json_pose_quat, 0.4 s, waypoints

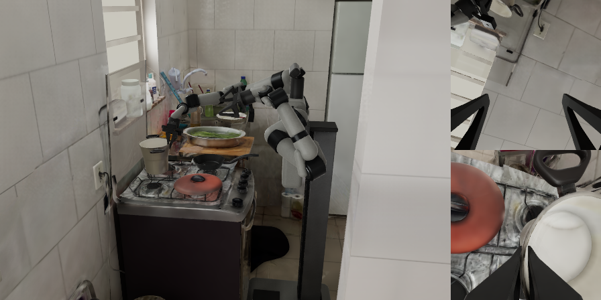R 568 49 198, 13 44 -89, 97 12 20, 7. L 285 256 452, 93 -5 -37, -10 92 -38, 89. Camera 71 1790 832, 12 -93 -34, -99 -13 0
{"right": {"position": [0.568, 0.049, 0.198], "rotation": [0.095, -0.627, -0.742, -0.216], "gripper": 0.007}, "left": {"position": [0.285, 0.256, 0.452], "rotation": [0.547, -0.151, 0.813, -0.130], "gripper": 0.089}}

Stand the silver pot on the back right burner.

{"right": {"position": [0.558, -0.094, 0.191], "rotation": [0.107, -0.611, -0.757, -0.206], "gripper": 0.000}, "left": {"gripper": 0.090}}
